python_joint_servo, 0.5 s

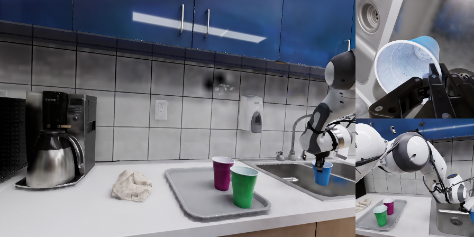R joints -36 55 -8 -83 -17 166 -55, 610 -567 36, 25 -45 -86, -41 76 -51, 9. Camera -61 439 311, 96 -28 -4, -27 -96 5
arm.servo_j([-0.637, 0.956, -0.135, -1.443, -0.295, 2.891, -0.951])
arm.gripper.move(0.009)

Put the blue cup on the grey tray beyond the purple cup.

arm.servo_j([-0.636, 0.905, -0.134, -1.520, -0.314, 2.901, -0.947])
